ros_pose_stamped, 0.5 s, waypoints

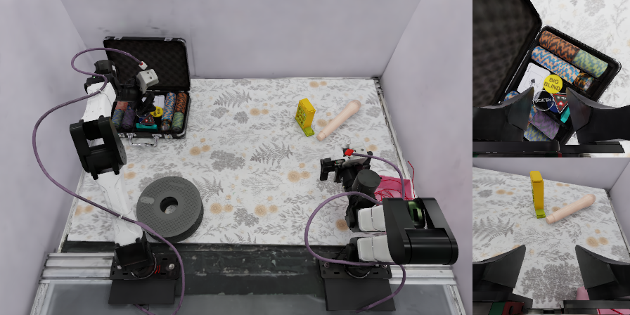R 320 -290 95, 98 11 -15, 13 -99 9, 91. L 563 350 105, 50 -60 -63, -85 -49 -21, 61. Camera -181 22 943, 51 1 -86, 0 -100 -2
right_pose: {position: {x: 0.3205, y: -0.2899, z: 0.0951}, orientation: {x: -0.754, y: -0.078, z: -0.652, w: 0.008}}
right_gripper: {position: 0.0910}
left_pose: {position: {x: 0.5626, y: 0.3500, z: 0.1052}, orientation: {x: 0.759, y: -0.487, z: 0.412, w: 0.128}}
left_gripper: {position: 0.0605}

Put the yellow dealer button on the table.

left_pose: {position: {x: 0.5766, y: 0.3480, z: 0.0752}, orientation: {x: 0.748, y: -0.507, z: 0.397, w: 0.161}}
left_gripper: {position: 0.0608}
